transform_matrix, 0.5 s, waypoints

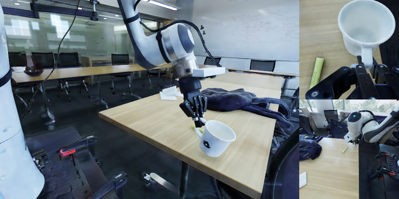R 528 -100 102, 2 -42 -91, -100 -3 -1, 16. Camera 81 -368 345, 60 74 -31, 78 -62 3
matrix: 0.026 -1.000 0.018 0.528 -0.905 -0.031 -0.423 -0.100 0.424 -0.005 -0.906 0.102; gripper: 0.016

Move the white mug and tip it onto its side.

matrix: 0.015 -1.000 -0.004 0.584 -0.965 -0.016 0.262 0.044 -0.262 0.000 -0.965 0.145; gripper: 0.000
